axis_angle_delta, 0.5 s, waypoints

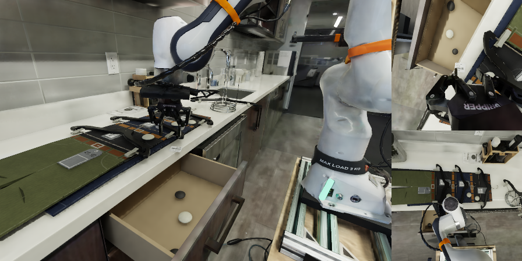R 479 192 265, 0 -1 -100, 88 48 0, 60. Camera 80 649 523, 50 -78 -37, -83 -55 3

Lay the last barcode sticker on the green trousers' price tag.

position: -1.4 -1.0 0.1; rotation: 0.12 0.04 -0.99 5.0; gripper: 6.0
